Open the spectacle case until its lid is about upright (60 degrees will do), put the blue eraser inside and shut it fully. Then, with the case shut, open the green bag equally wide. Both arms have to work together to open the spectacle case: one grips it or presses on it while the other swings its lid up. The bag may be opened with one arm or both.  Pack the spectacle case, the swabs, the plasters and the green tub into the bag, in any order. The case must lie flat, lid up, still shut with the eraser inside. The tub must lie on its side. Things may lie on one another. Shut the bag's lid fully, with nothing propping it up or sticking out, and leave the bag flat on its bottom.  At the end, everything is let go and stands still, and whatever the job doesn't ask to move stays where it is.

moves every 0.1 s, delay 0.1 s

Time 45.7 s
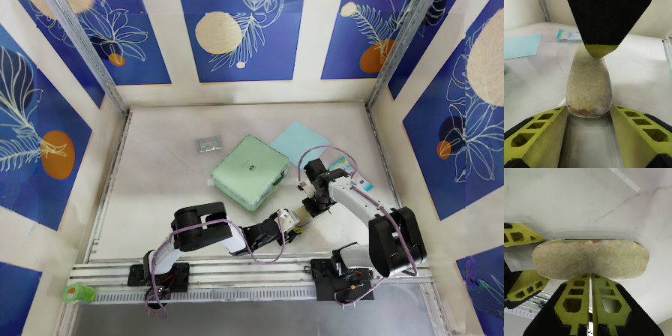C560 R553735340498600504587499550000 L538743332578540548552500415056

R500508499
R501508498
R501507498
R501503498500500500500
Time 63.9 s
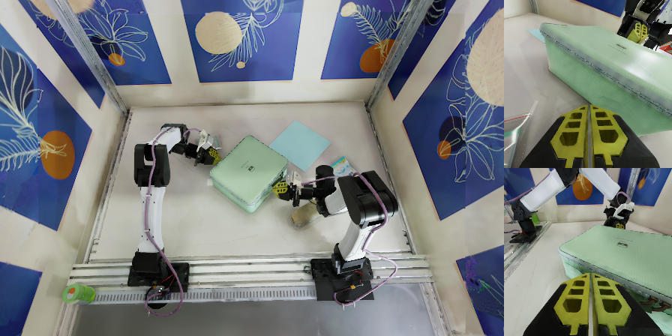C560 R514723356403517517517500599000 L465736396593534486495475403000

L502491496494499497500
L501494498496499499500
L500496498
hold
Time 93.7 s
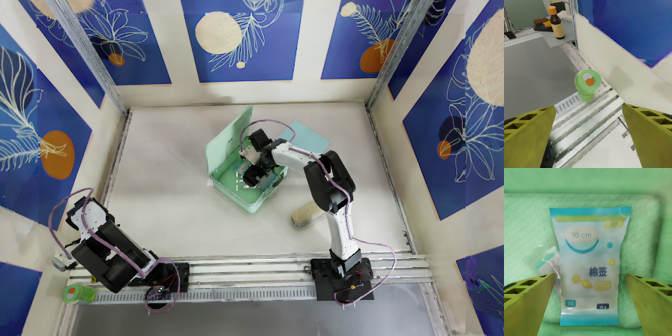C560 R500742383472594519560502580092 L367716284455558432415496553088

R510445497499505495500 L503507491496503498500
R511430500501512497500 L504503493496502498500
R513423501502519499500 L504502493495502498500
R524439491500533498500 L505503493495502498500
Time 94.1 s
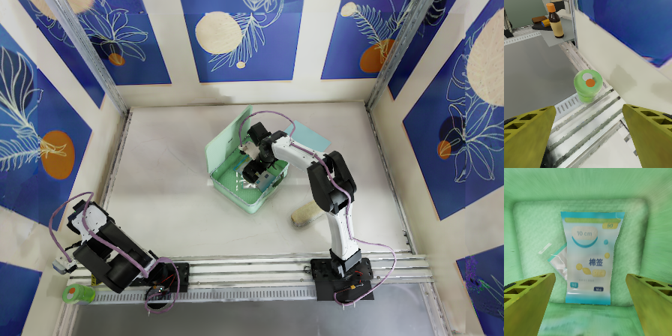C560 R501732383475595516564504577092 L366718283455558433415496553088

R533459481497544497500 L505503493495502498500
R543478471494550495500 L505503493495502498500
R547489464493552494500 L505503493495502497500
R548492463494553494496 L504502495496502498500
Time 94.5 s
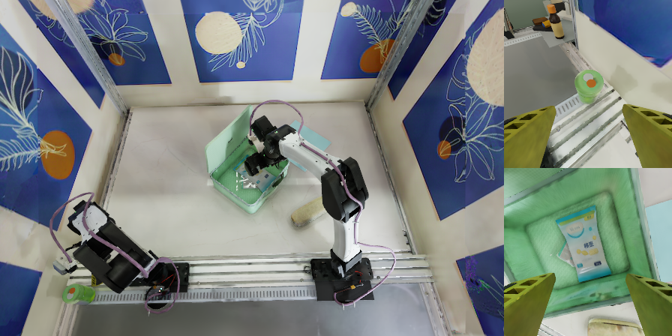C560 R508721378482596520587506548093 L367718282455557432416497553088

R548490464497553494500 L502500497
R549489464500554494495 L501500498
R551489464502555493500
R552491464503555492500
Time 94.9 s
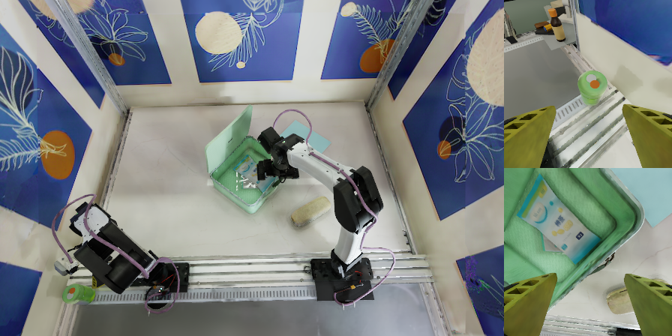C560 R520722367495598518600505500088 L367718281455556431416500555088

R553492465505554492500
R554493464507554491500
R555493464508553490500
R553494466510551491500
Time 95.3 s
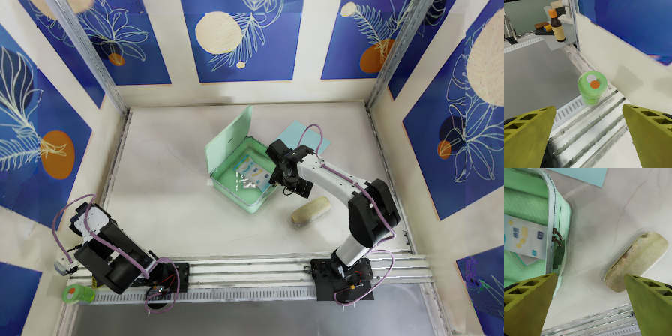C560 R532722355508598517588501452087 L367718281454556431416500555088

R553495467512549491500
R546503472511540491500
R539509478511531492500
R530512485507519491500
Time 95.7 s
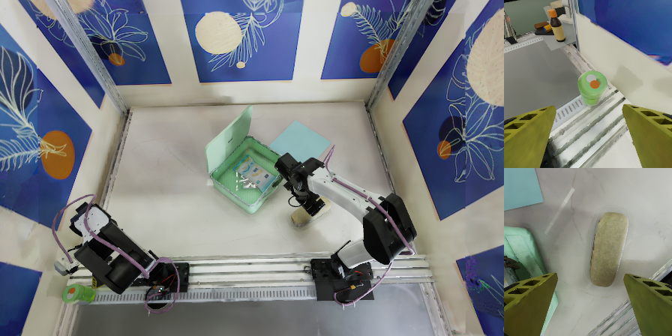C560 R544724345519597516559501419087 L367718281454556431416500555088

R522511492505509492500
R513503501506504494500
R510498504506501495500
R510495505506501495500
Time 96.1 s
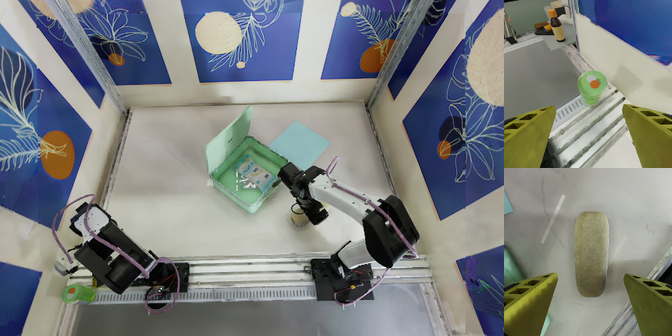C560 R548729341524596513550499414087 L367718281454556431416500555088

R510494504505501495500
R511494503505501494500
R511494502505501494500
R510495502504501495500
